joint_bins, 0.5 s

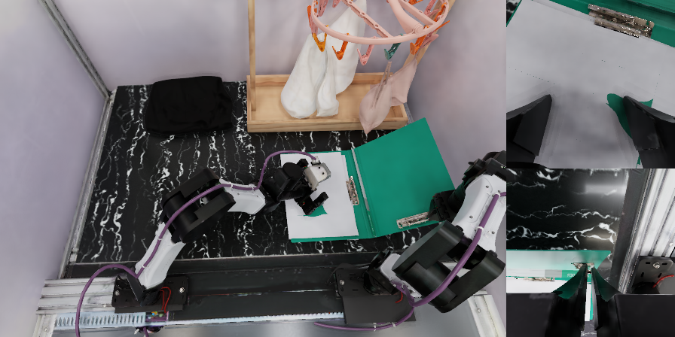R joints -48 73 58 -65 8 39, 141 -466 135, 2 -23 -97, -100 -4 -1, 6. L joints -57 129 71 30 11 5, 285 -183 21, 32 -83 -45, -93 -36 0, 91. Camera -104 20 899, 48 -1 -88, -4 -100 -1

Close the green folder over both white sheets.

149 108 137 109 146 147 0 121 140 152 116 121 124 255
